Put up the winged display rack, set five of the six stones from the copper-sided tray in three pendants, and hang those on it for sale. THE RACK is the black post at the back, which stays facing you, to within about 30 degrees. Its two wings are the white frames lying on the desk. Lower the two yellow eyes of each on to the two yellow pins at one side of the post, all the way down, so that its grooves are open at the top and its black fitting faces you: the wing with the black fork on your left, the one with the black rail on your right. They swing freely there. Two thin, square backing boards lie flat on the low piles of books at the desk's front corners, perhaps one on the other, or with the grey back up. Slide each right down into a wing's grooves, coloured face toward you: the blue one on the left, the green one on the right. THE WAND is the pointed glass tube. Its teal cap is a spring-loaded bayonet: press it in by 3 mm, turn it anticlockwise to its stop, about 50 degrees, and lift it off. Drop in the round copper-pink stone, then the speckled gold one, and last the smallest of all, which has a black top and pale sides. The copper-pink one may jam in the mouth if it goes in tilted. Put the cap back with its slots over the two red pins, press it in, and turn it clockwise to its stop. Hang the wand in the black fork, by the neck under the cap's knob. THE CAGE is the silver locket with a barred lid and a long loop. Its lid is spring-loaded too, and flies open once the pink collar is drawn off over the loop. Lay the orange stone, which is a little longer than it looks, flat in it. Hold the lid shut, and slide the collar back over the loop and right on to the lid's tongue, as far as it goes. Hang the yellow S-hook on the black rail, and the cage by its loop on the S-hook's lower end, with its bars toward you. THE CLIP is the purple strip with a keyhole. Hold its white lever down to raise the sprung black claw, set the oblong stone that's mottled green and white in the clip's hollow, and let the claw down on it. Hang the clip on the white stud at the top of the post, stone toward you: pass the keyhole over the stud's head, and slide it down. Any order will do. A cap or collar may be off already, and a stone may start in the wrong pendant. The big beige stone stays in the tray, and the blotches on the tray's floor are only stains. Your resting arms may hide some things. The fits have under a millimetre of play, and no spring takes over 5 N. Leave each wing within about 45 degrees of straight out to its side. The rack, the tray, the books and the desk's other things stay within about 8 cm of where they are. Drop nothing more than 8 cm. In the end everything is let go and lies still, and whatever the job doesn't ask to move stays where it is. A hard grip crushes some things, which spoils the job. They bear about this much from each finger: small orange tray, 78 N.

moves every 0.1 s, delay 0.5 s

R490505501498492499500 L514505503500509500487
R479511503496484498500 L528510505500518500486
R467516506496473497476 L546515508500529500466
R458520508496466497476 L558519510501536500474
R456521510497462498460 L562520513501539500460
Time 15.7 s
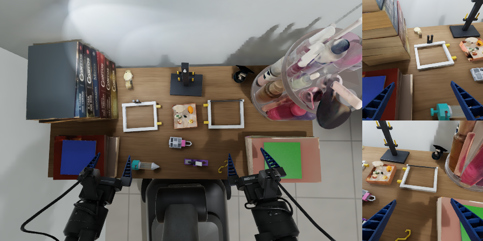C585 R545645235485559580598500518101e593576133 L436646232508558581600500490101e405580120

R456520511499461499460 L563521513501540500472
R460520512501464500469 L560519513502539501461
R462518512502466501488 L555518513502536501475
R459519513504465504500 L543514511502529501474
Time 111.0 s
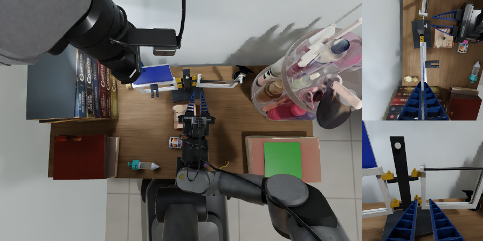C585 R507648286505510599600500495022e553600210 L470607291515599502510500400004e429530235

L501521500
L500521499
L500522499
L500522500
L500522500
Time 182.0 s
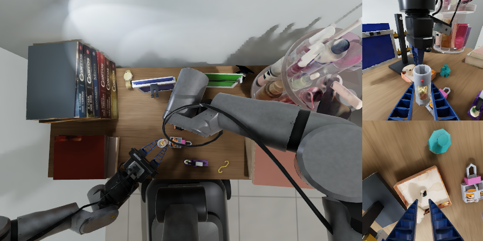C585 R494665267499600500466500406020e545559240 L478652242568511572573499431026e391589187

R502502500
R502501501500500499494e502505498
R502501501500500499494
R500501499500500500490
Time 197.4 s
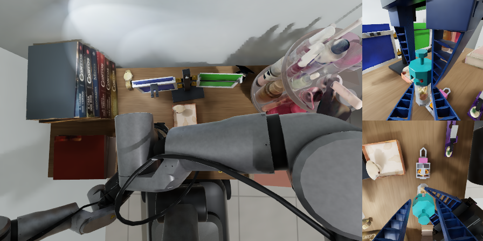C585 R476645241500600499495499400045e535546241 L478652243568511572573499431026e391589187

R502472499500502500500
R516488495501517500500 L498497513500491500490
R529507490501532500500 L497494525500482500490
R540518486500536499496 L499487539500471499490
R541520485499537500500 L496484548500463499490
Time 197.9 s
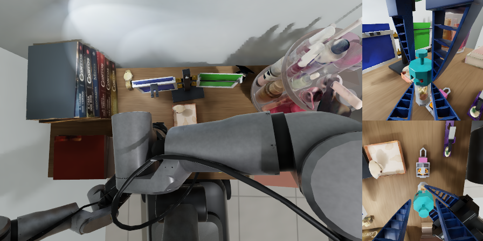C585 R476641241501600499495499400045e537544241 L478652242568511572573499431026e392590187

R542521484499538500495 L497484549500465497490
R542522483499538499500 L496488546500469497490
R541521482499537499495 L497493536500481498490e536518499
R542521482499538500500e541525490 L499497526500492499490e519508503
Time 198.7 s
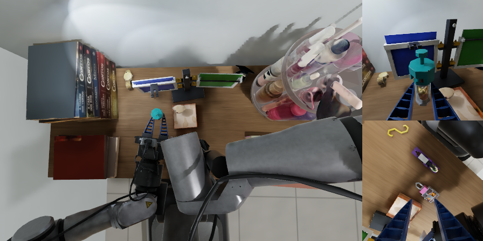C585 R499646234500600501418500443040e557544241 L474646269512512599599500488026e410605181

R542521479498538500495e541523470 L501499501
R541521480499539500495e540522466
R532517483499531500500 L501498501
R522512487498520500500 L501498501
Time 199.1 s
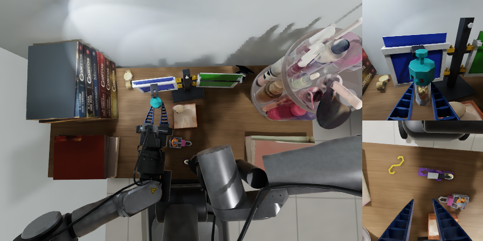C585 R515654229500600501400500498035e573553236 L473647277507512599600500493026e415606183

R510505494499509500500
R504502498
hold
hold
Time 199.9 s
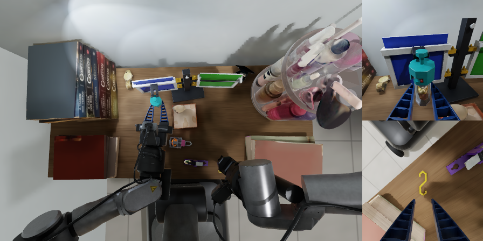C585 R536665221500600500421500562030e592562222 L473647278507512599600500493026e415606184

L498500503
L498500506
L498501508
L498501510
L499500509
L499500506
L499500505
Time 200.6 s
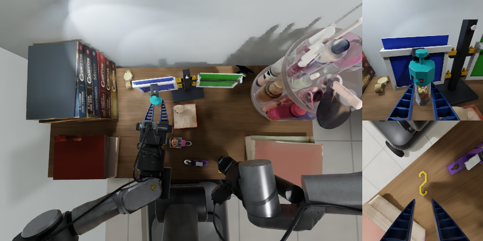C585 R536665221500600500421500562030e592562222 L473646279507512599600499493026e415606185

L500501505
L500500506
L499501504
L499502502
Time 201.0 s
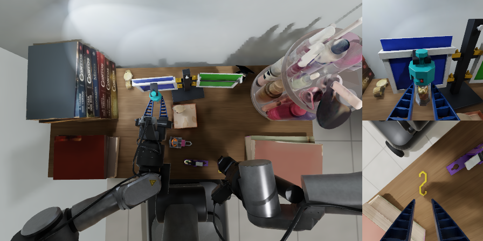C585 R536665221500600500421500562030e592562222 L472646283507511599600499493026e416606186

L500505501
L501505501
L500502501
L500501500
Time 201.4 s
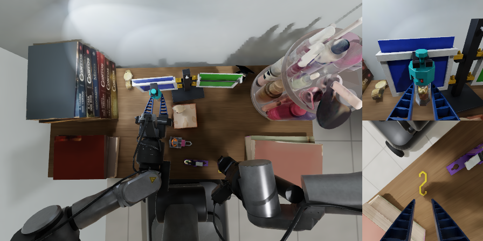C585 R536665221500600500421500562030e592562222 L472647285507512599600499493026e416605187

hold
hold
L500500499500501500514
L500500499500501500513
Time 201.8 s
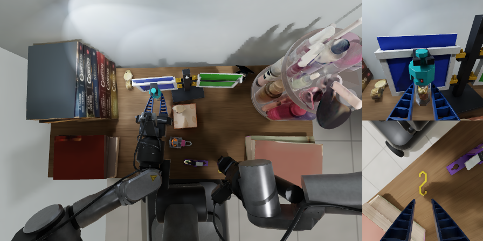C585 R536665221500600500421500562030e592562222 L472648285507512599600499493026e417606188

L499500500500500500511
hold
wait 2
R500506500
R500512500
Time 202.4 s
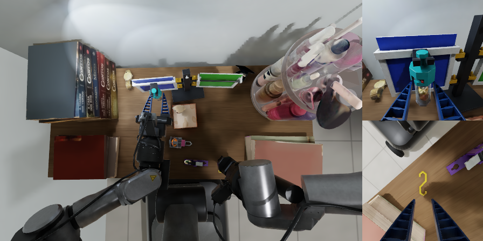C585 R536665221500600500421500562030e592562222 L472648285507512599600499493037e417605188

R500515498
R501515498
R501515498
R501515499
R500511498e501511494
R501507498e502508494
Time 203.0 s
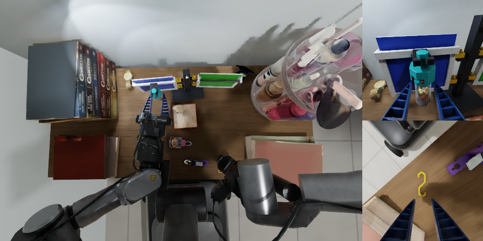C585 R535668221500600501421500562030e591563222 L472648285507512599600499493038e417605188

R500503498
hold
R500500500500500500470
R500500500500500500470
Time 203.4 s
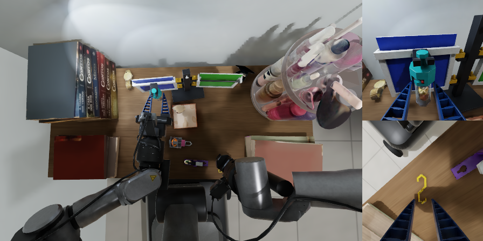C585 R535673221500600501421500562030e590567222 L472648285507512599600499493038e417605188

R500500500500500500484
R500500500500500500485
R500500500500500500485
R500500500500500500485
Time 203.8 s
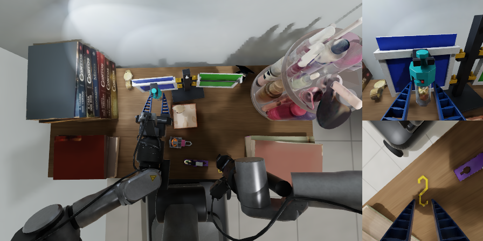C585 R536674221500600500421500562023e590569220 L472648285507512599600499493038e417605188

L499500492
L499499485
L498498476
L497497470
L505497466505509506500
L515496465509517511500
L522497464512523516496
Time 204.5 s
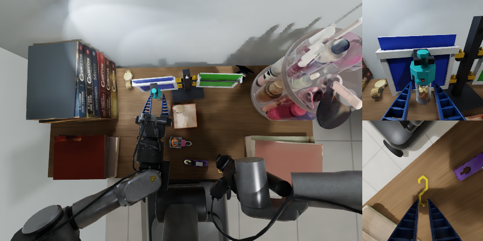C585 R536674221500600500421500562016e590569220 L472648284507512599600498493038e416605187

L528495464515527519500
R500492500 L529495465516529520494
R500484500 L528495465516530519500
R497475503498498501490 L527495467516528518495
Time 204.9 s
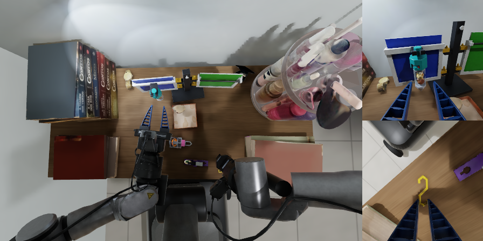C585 R536674221500600500421500562016e590569220 L474646272515507599599504485038e411605182

R494469505496496502490 L525495469515527518500
R485468513492489504490 L524495471514524516500
R478469517487484506490 L521495474513522515500e490484516
R472469525485482507490 L521495474512522514495
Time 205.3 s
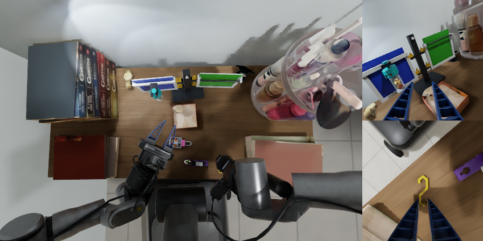C585 R536673221500600500421500561016e591567221 L485643257551496586581535453032e403599185

R470469525483480508490e474492521 L520495475512521514495
R470470525483480508490e467498521 L520495475513521513495
R470471522483481507490 L520494475512521513500
R475476519486485506490 L516495480510517511500
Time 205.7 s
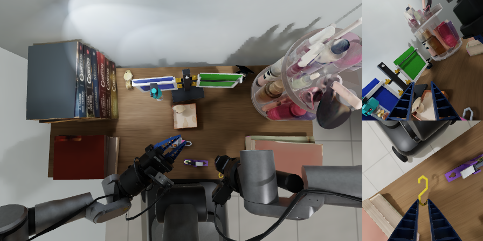C585 R532661221497599487414504551016e590560225 L496642244580498560548563439029e398592193

R479481515489488505490 L513495484508513508500
R489490508494494502490e477494510 L507499491505507505500
R494496504e490492505 L502499498502503501500
R502500502
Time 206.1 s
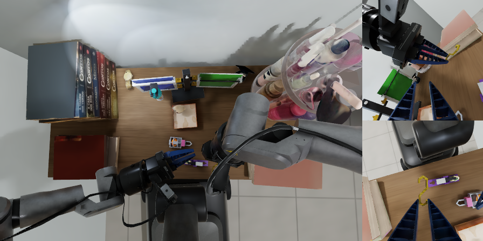C585 R521649228496592460402504521016e579556233 L504641233594508534514580441023e395585201

Le498502496
Le498503495
hold
hold
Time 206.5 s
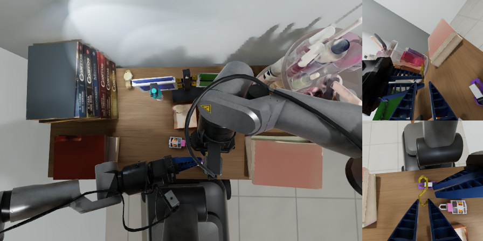C585 R514643232497585448400501507016e567556238 L508640228597515520498585447022e395581206

hold
L508500501500499501500
L515501503
L518500501
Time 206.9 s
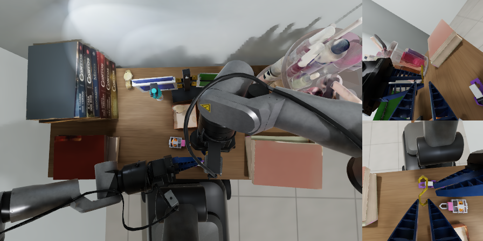C585 R514643233497585448400501507016e567555238 L508640228597515520498585448022e395581205

L515501502499500500500
L510501501
L506500501
L503500500
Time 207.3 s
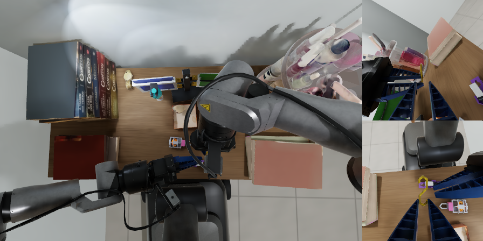C585 R514643233498585448400501506016e567555238 L510640228596516521497585448022e395582205

L501500500
L501500500500500500479
L501500500500500500479
L501500500500500500491
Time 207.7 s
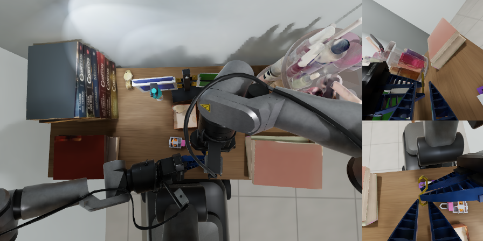C585 R514643233498585448400501506016e567555238 L515640229596516520497585447022e398584205

hold
hold
hold
R500500500500500500514
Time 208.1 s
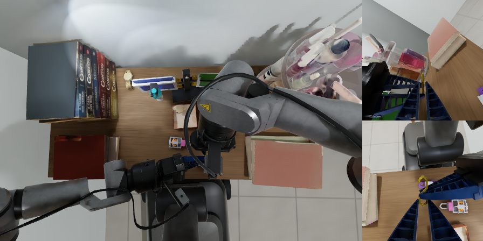C585 R514643233498585448400501506016e567555238 L515641229596517521497585447006e398584205

R500500500500500500514
R500500500500500500511
Re498493502
Re498493502
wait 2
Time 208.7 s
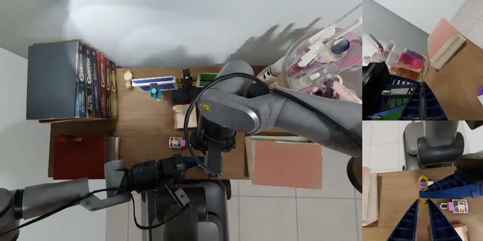C585 R514643233498585448400501506022e567555238 L515641229596517521497585447002e398585205

hold
hold
R500493504
R500486508
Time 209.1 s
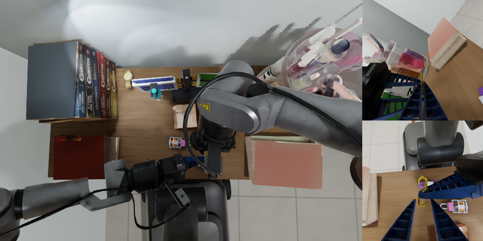C585 R514643233498585448400501506028e566554238 L516640229596516521497585447002e399585205

R503482513504507499500
R506482514507513498500e517469498
R513489510512525497500e534464489
R520497507515535495500
R523501502514537497500
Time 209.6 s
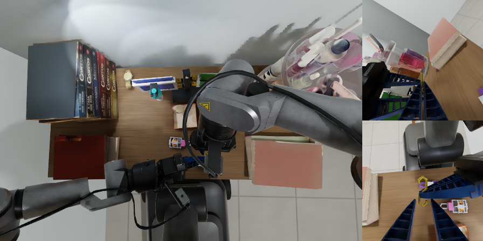C585 R514641233498585447400502506028e567552238 L516640229596516521497585447003e399585205

R521501500513537500500
R521501499512538503500 L501499511494493497499
R520501499511537505500 L502498523488486493499
R519502498508536507500e538502458 L504496535482479489499
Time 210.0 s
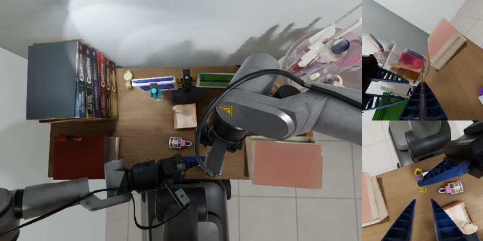C585 R517636239488591462407502536028e576542236 L516640229596516521497585447003e399585205

R518502497507535509500e535507457 L504495543478474487499
R517502497506533511500 L504495544477473488499
R516502495505530513500 L504496541478475488499
R515503497504527513500 L503495537481477488499
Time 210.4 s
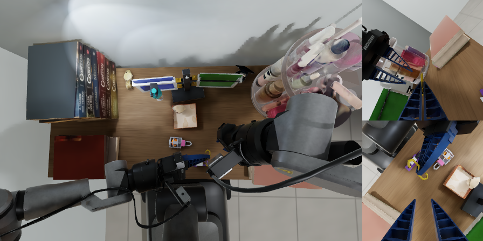C585 R525637241473596492441490580028e594535223 L516640232595515526503582443003e399587203

R514504495503524512500 L502496534482479489499
R512504496502520510500 L502497529484482490499
R510504495501517510500 L502495525487485492499
R508503497501514509500 L502496521490488494499
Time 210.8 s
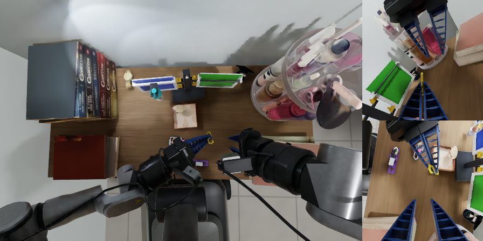C585 R532637243462590520490474596028e607536207 L517639249583512554538559429003e404597192

R508503496501512508500 L503495519492489494499
R507502497501510507500 L503497517492490495499
R509503496501511508500 L502498516492491495499
R511504497501516511500e505534442 L502496521490488494499
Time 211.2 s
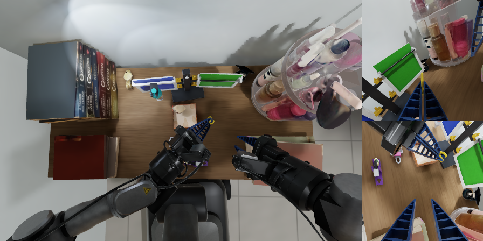C585 R537637244457581539528471591028e613538196 L517639262567517572565535432003e413605185

R516504498501521514500e499541428 L503496525488485493499
R524505499502529523500e486551402 L507496529489486493499
R532505500503536531500e469553391 L508499531490488494499
R533507499502531526500e465539414 L509500528495493496499
